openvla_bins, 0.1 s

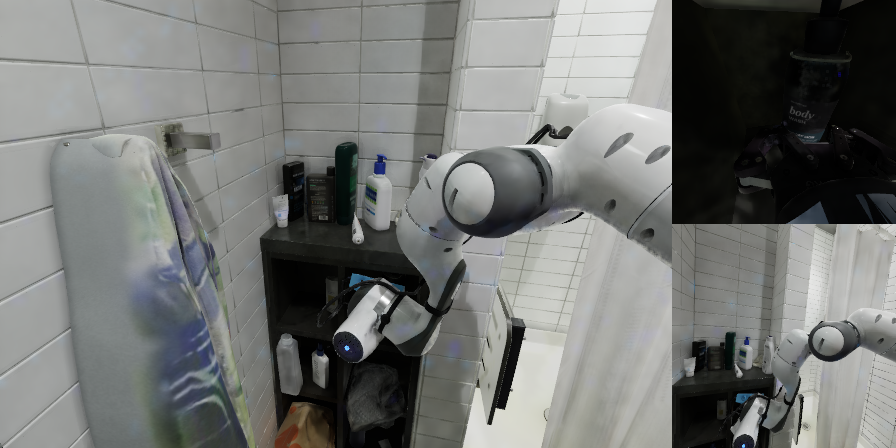R 164 224 993, 41 -8 91, 90 19 -39, 60. Camera 663, 0 -92 -38

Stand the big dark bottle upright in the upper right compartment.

128 128 128 127 128 128 60
